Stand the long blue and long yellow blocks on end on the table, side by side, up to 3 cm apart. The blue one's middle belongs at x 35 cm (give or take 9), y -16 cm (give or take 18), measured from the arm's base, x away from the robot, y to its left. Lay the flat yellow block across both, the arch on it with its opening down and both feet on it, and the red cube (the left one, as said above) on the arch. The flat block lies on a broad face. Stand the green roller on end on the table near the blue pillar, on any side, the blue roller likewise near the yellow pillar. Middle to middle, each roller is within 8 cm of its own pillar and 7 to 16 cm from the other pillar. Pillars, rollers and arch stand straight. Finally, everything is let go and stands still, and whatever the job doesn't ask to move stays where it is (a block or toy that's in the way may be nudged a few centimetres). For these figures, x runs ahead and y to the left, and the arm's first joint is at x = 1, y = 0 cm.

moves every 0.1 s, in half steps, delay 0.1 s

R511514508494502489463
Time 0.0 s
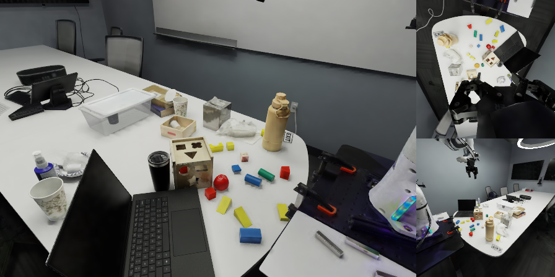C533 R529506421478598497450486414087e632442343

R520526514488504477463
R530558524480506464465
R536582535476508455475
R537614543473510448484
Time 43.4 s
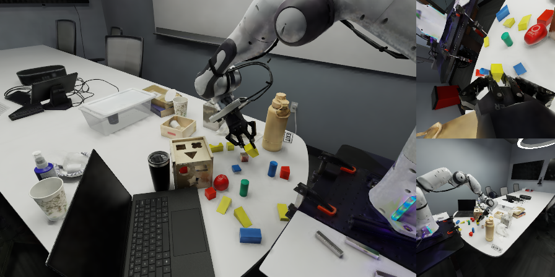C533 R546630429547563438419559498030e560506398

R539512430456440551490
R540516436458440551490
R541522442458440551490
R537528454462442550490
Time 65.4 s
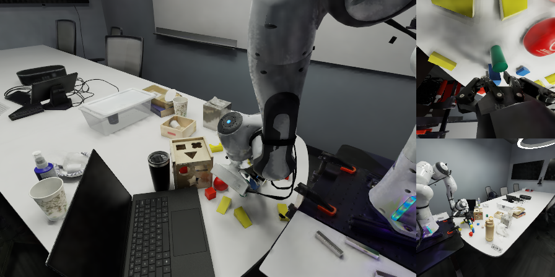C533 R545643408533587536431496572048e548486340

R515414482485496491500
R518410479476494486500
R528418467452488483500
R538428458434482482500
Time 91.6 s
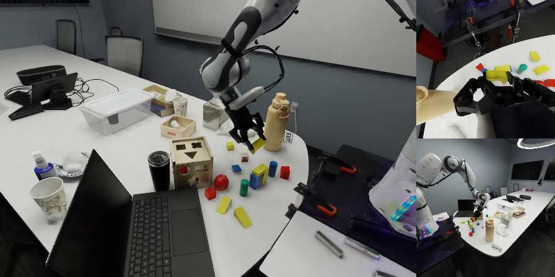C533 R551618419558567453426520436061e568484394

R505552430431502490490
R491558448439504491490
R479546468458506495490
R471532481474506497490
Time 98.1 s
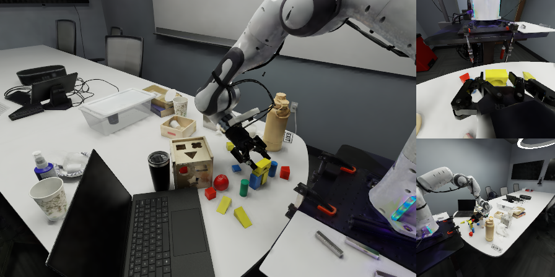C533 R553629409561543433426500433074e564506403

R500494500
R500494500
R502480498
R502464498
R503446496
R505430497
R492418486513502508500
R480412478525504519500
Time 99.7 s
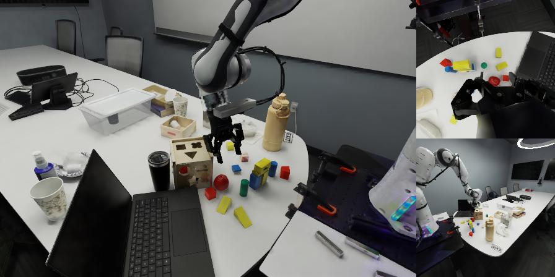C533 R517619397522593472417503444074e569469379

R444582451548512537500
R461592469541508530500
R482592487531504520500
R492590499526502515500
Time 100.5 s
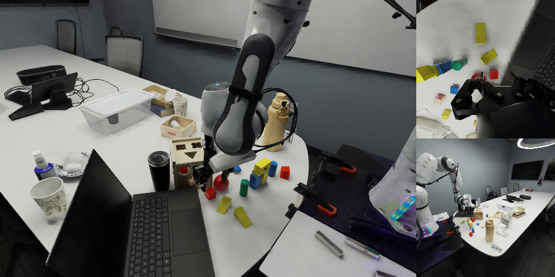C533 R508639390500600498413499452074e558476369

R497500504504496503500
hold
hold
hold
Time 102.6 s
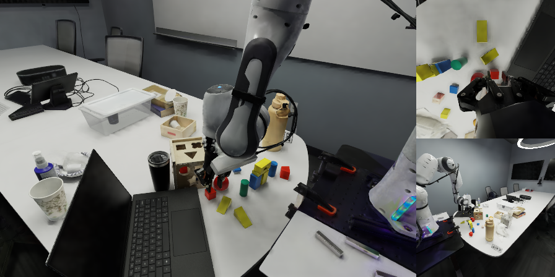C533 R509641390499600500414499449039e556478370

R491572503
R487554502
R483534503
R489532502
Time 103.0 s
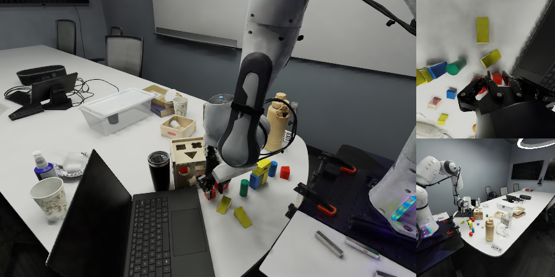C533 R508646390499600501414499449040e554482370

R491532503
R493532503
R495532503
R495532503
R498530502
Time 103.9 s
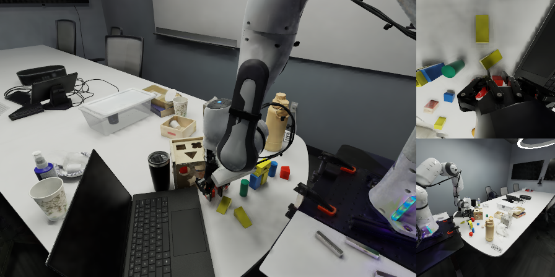C533 R508651389500600500414500449040e552485371

R493498503
R498494502
R500494498
R503496496
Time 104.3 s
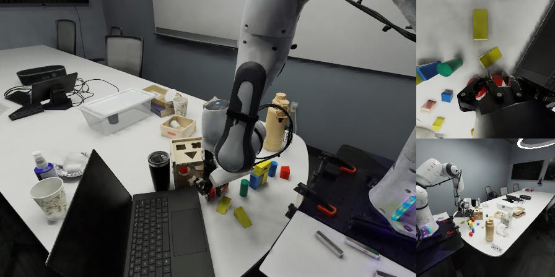C533 R507651390499600500414499449040e552487371

R503496494
R503496496
R505496497
R504496499
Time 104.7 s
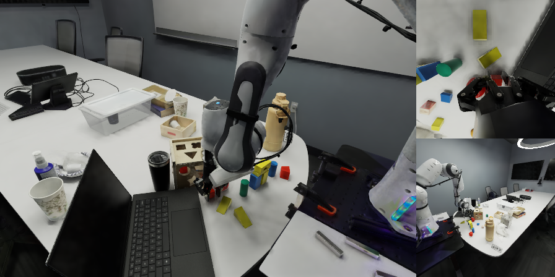C533 R507651390499600500414499449040e552487372

R504496499
R502494502
R499494506
R499494506
R499494504
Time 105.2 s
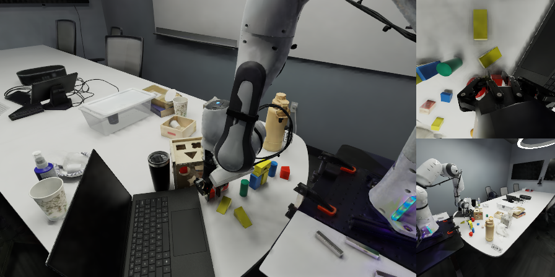C533 R507651390499600500414499449040e552487372

R500494502
R498494500
R498494500
R498494500
R500494500
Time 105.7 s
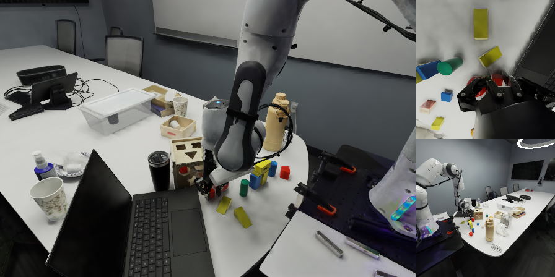C533 R507651391499600500414499449040e552486372

hold
hold
hold
hold
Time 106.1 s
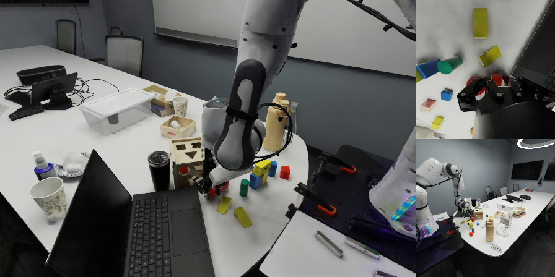C533 R507650391499600500414499449040e552486372

hold
hold
hold
hold
R500500500500500500460
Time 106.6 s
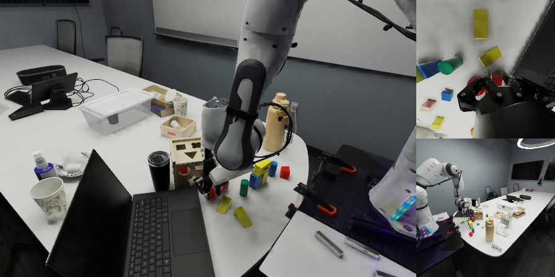C533 R507650391499600500414499449040e552486372

R500500500500500500460
R500500500500500500463
R500500500500500500470
R500500500500500500470
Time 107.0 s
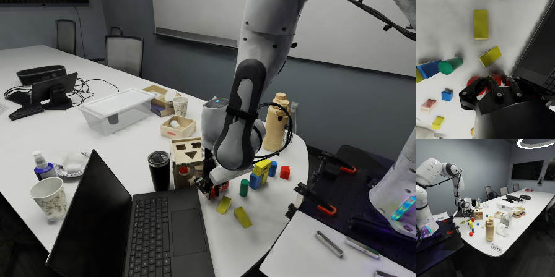C533 R507650391499600500414499449030e553484372

R500500500500500500470
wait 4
R500482500
R500464500
R502442500
R502426498
R512418490
R522416482500498498490
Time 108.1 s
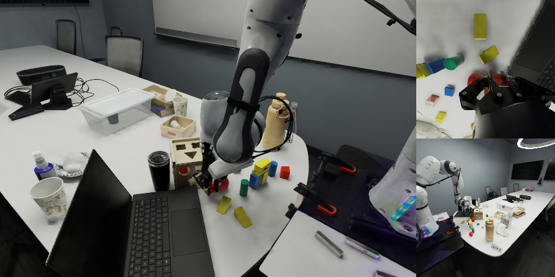C533 R506642391499600499414499449030e556479371

R546410480500494498490
R566402481502492498490
R597398501502488500490
R622394520502486500490
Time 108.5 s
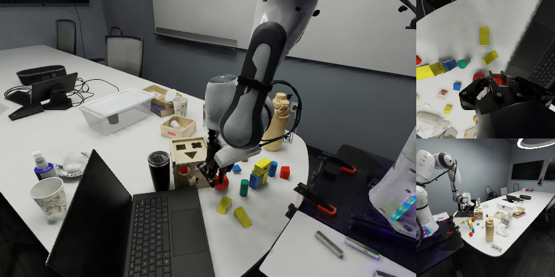C533 R513630389500600499416499446030e565468369

R641404542502484500490
R652416558502484500490
R648436567502482500490
R640452570504482503490
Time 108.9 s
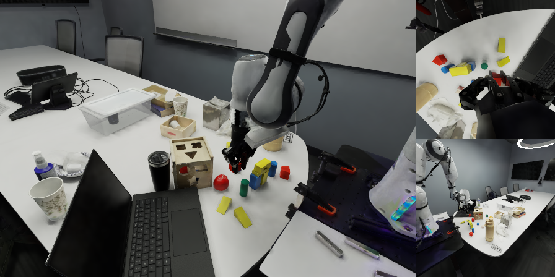C533 R534619395501600498420500441030e579457369

R620474564504482503490
R603490561503484505490
R570512551505486505490
R545530541507486505490
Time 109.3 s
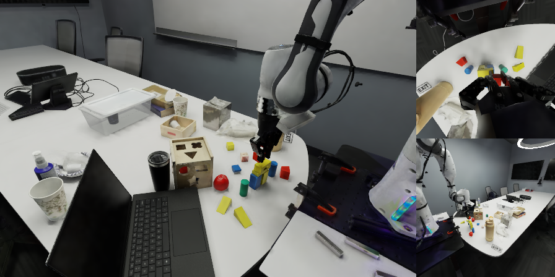C533 R554617405502600497424500435030e589453373

R516528525507490505490
R497524516505492505490
R489518514505494505490
R485512516505496505490
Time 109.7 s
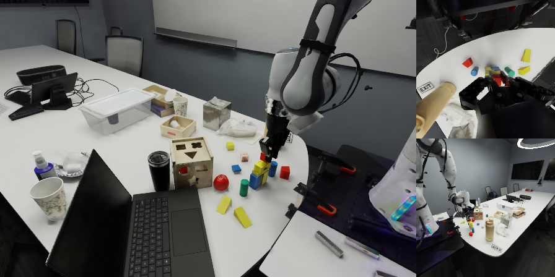C533 R556619405502600497426500433030e589454375

R485510518505496505490
R485508518505498505490
R487510514503498505490
R490508510
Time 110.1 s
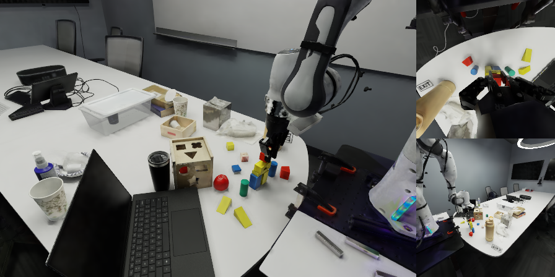C533 R556620406500600499427500432030e589454376

R491506506
R493504505
R494500501
hold
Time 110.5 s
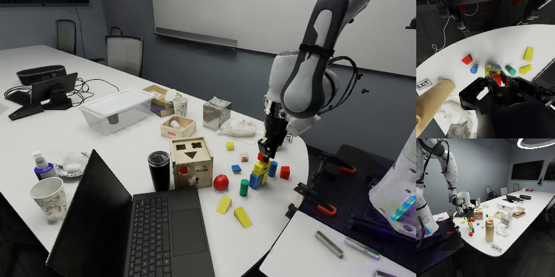C533 R554621408499600500427499431030e588455378

hold
hold
hold
hold
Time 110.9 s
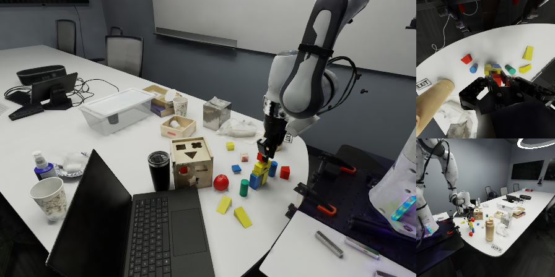C533 R554621408499600500427499432030e588455378

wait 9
R502504498
R504510499
R504516499
R504516499
R504520499
R502524500
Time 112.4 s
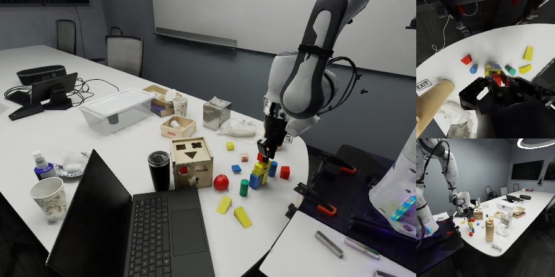C533 R555621407500600499427499432030e588456378

R502522502
R499520504
R497516506
R497514506
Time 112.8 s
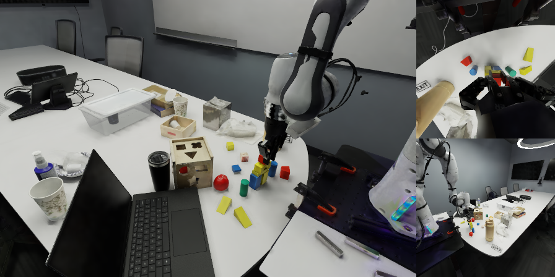C533 R555622406500600499427499432030e587456379

R495512507
R495512507
R497512506
R497510506
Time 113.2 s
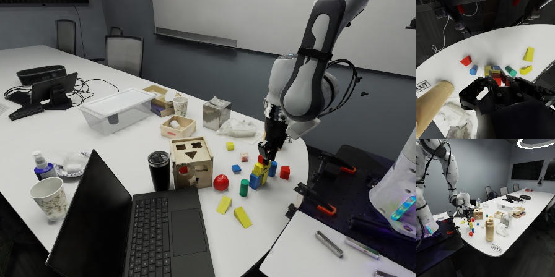C533 R555623407499600499427499432030e586457380

R497506506
R499502504
hold
hold
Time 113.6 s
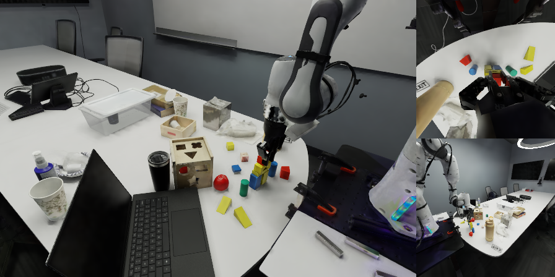C533 R554624407499600500427499432030e585458380

hold
R502500500500500498540
R502500500500500498540
R502500500500500498540
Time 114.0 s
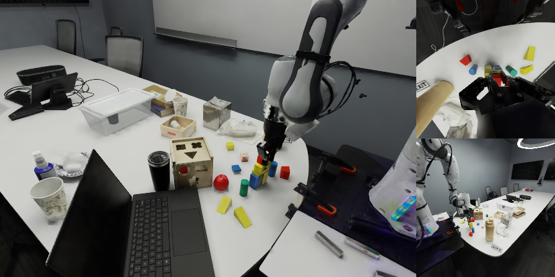C533 R555624407499600500427499432037e585458380

R500500500500500500540
R498498498500500500540
R498498498500500500533
R498498498500500500524
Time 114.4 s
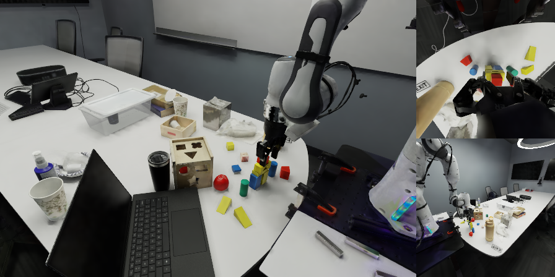C533 R555624407500600500427499432072e585458380

R498498498500500500515
R500498500500500500506
hold
hold
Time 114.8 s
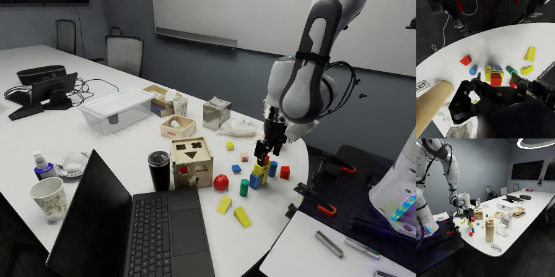C533 R555624407499600500427499432087e586457379

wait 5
R500478500
R500458500
R500424498
R503396494
R508372491
R513360486
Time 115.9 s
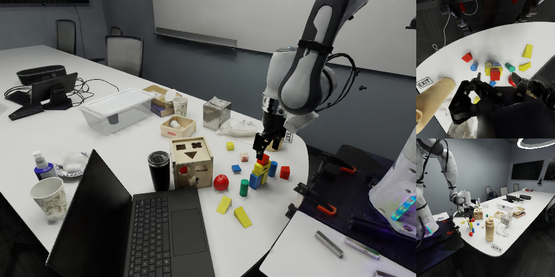C533 R553615409499600500427499432087e593452374

R515372482
R516390479
R518428479
R516460480
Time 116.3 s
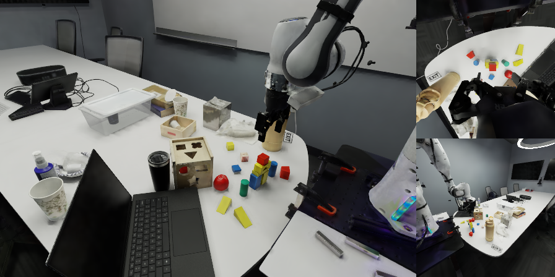C533 R553598409499600500427499432087e605444362

R515482482
R513494484
R513498486
R510496488
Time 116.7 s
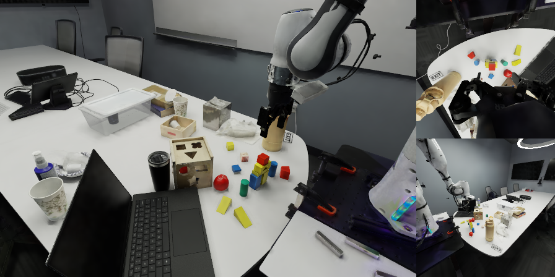C533 R554597408499600500427499432087e609443359

R508496491
R505494495
R503496496
hold
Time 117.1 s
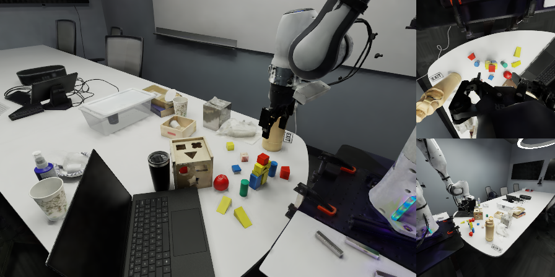C533 R555597407500600500427499432087e609443359

hold
hold
hold
hold
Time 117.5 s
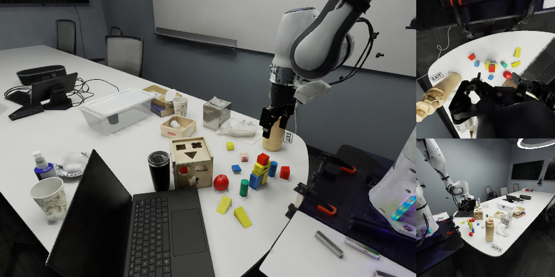C533 R555596407499600500427499432087e610443358

hold
hold
hold
hold
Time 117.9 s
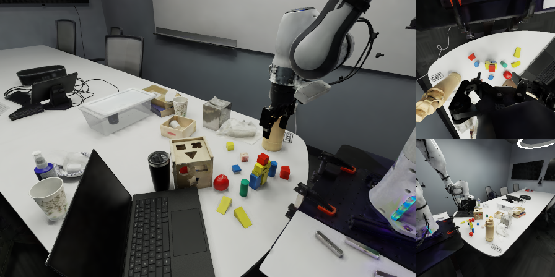C533 R555596407499600500427499432087e610443358

hold
hold
hold
hold
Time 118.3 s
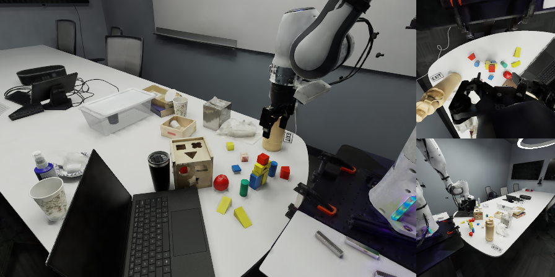C533 R555596407499600500427499432087e610443358

hold
hold
hold
hold
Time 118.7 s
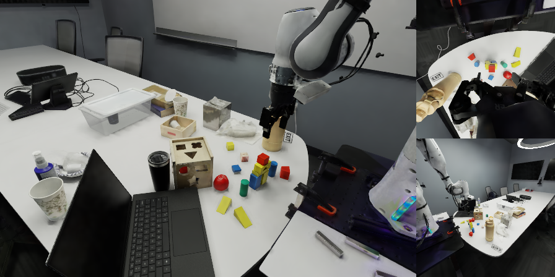C533 R555596407499600500427499432087e610443358

done
